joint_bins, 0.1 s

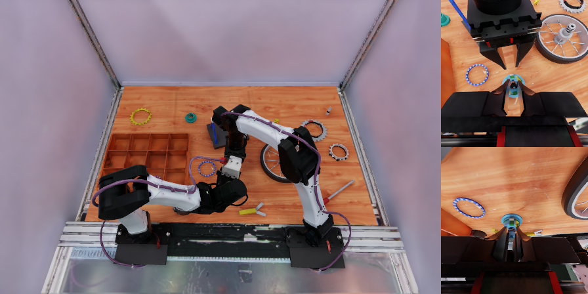R joints 43 124 103 -73 -3 49, 253 -20 65, -9 0 -100, -11 -99 1, 24. L joints -75 93 40 10 -49 -35, 200 -12 67, 85 -28 -46, -31 -95 1, 20. Camera -181 8 936, 51 3 -86, 2 -100 -2

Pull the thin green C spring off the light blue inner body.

128 128 128 128 128 128 69 128 128 127 130 128 129 0
